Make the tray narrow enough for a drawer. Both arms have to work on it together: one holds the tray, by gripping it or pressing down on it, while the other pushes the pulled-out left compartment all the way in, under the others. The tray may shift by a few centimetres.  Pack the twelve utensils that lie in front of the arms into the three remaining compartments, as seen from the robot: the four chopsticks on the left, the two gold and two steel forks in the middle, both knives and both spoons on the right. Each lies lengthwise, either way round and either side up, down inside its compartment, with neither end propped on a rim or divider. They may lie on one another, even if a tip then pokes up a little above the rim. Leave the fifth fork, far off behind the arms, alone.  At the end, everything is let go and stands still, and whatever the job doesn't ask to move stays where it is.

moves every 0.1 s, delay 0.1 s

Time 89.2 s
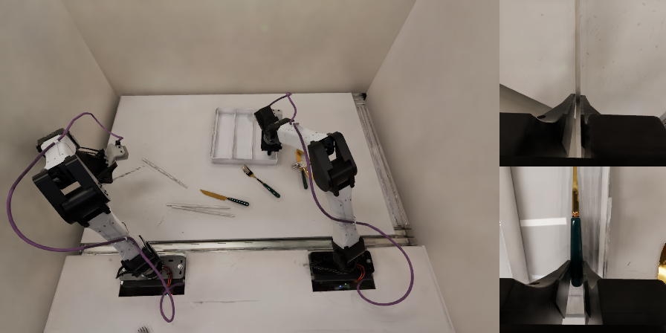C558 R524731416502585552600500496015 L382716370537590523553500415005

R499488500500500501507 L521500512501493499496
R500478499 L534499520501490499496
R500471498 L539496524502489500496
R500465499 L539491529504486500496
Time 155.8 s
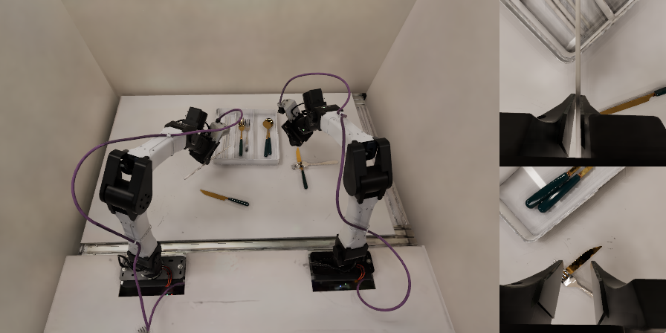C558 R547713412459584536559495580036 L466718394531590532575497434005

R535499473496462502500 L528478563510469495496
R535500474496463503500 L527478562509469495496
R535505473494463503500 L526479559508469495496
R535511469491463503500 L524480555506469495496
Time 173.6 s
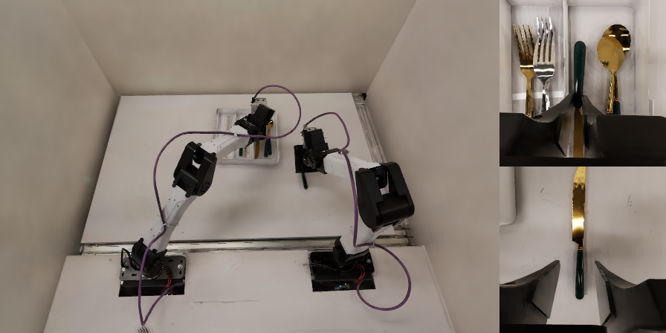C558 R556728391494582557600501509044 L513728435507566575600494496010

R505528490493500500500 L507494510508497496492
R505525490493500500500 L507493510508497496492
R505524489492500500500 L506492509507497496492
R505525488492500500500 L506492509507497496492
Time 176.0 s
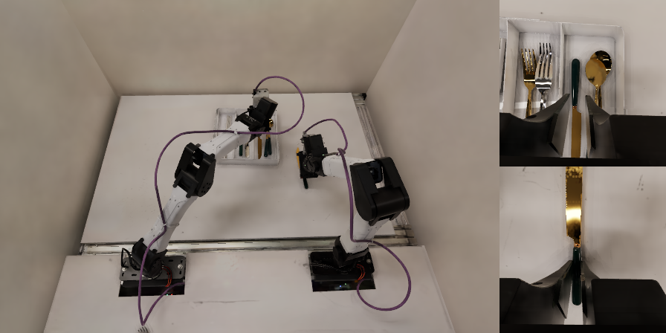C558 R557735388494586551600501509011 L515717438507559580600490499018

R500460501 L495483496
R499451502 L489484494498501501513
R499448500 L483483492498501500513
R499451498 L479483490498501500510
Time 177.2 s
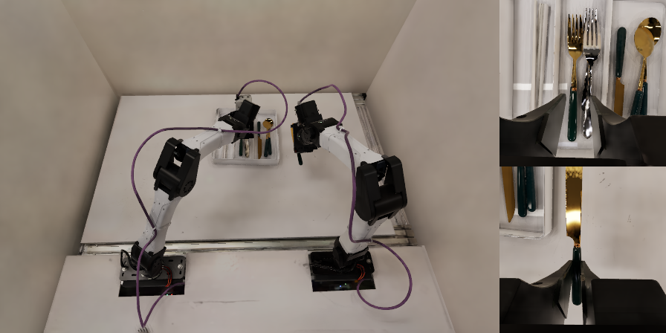C558 R547709400494586551600502508011 L496719427502570572600496502030

R469491526501507499490 L459478485497504498500
R469491527501507499490 L459480484496504499500
R468492526501507499490 L458482482496504499500
R468493525500507499490 L459483481495505499500
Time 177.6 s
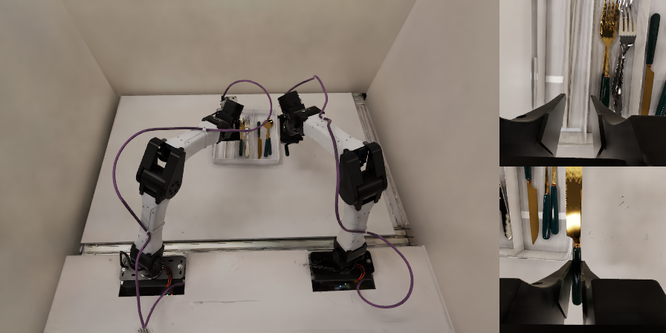C558 R538708409495586552600503505011 L485717422501573568600496502030

R468493524500506498490 L457485479495505500500
R468493524500506498490 L457485479495505500500
R469494522500506498490 L458488478494505500500
R475503516500505498490 L457490476493505501500
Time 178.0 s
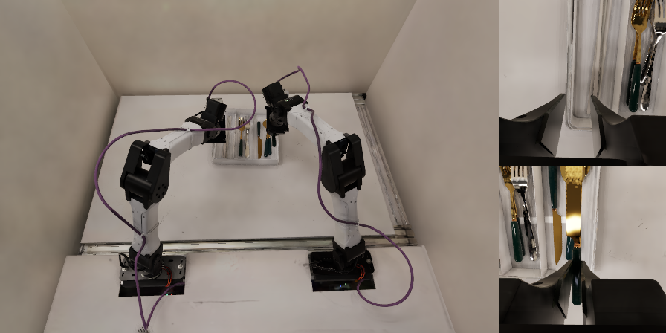C558 R525708420497585552600503501011 L470715417501577564600497503030

R481513510499504497490 L457491475492505501500
R487519505499503497490 L456493473492505501500
R492524503499503497490 L458493472492505501500
R494524501501502498490 L463493473492505501500
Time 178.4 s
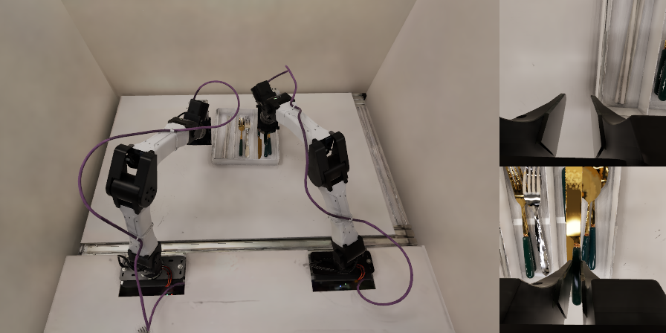C558 R519715425499586550600502498011 L457715412500580560600498503030

R495520501503502499490 L469494476493505501500
R495519500504502499490 L476494478493506500500
R495515501504501500490 L480496479494505500500
R494510502505501500490 L485496481494505500500
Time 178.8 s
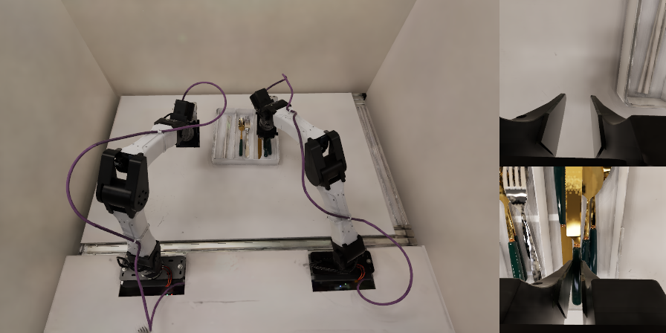C558 R519723424500587549600501498011 L448714409499582557600499503030

R494507502504501500490 L489495483495504500500
R495505502504501500490 L491494485496504499500
R495505501503501499490 L492494485497504499500
R496508500 L492494486497504499500
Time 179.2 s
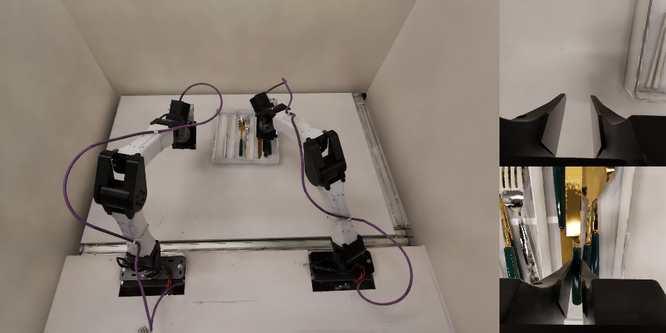C558 R519726425499587550600502498011 L445714407499584554600500501030

R496509498 L492494486497503499500
R497507498 L494494488497503499500
R497505497 L495494488497503499500
R497502497 L496494488497503499500
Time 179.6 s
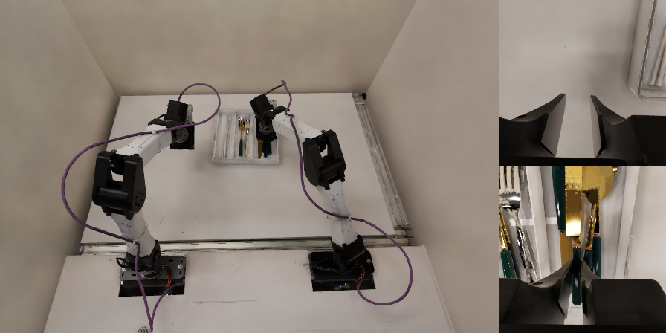C558 R519729425499586551600502498011 L444714406499584554600500501030

R497501497 L497494488498503499500
R497501497 L497493489498503499500
R497500497 L497493489498503499500
R497500497 L497493491498502499500
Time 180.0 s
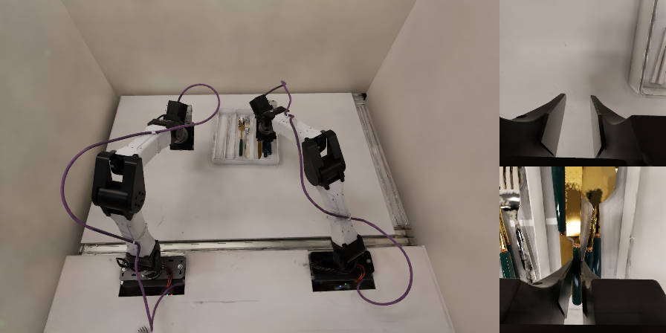C558 R519729425500586551600502497011 L444714405500585553600500500030

R498500498 L498497493
L499501495
R502498501 L500504497
R502498501 L500503499
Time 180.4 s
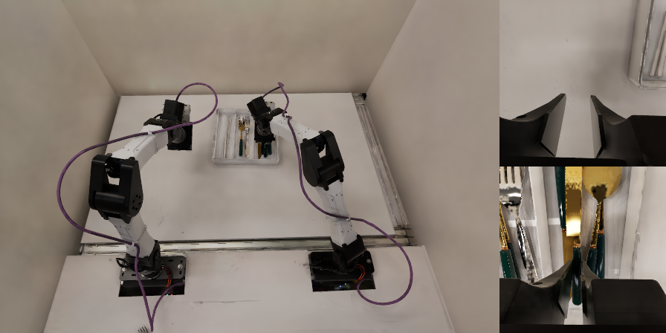C558 R518730425501586551600501497011 L443712403502585552600499499030

R501498501
R501497501
R501497501
R501497501
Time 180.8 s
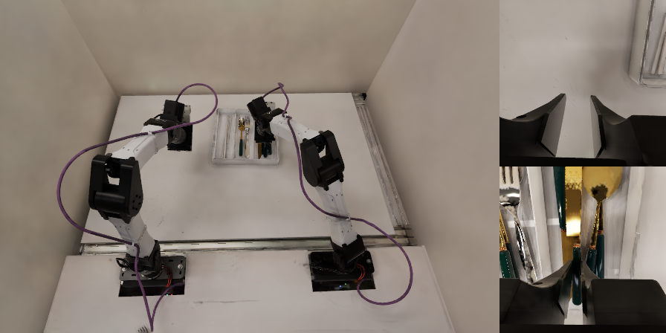C558 R518730424501586551600500497011 L443712403502585552600499498030

R501497501
R501497501
R501497501
R500497501
R500497501
R499497500
R499496500501500501514
R499496500501500501508
R500490500501500501507
R500483500
R500467499
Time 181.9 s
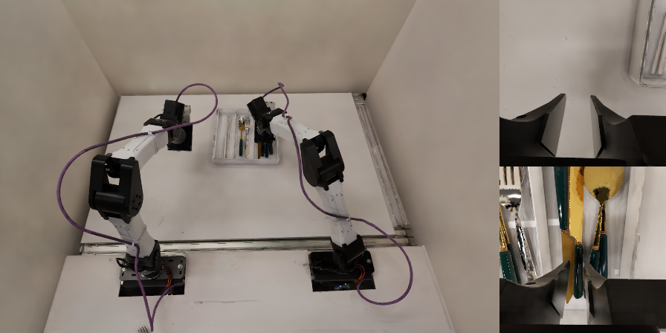C558 R518730425501586552600501497019 L443712403502585552600499498030

R500450499
R499444501
R500447499
R503465494
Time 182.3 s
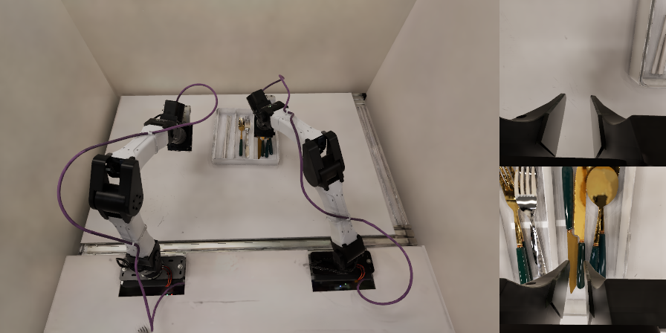C558 R517720426500585553600502497019 L443713403502586552600499498030

R506482490497500499500
R518492484497500498511
R530493480498500499511
R530492481499499500509
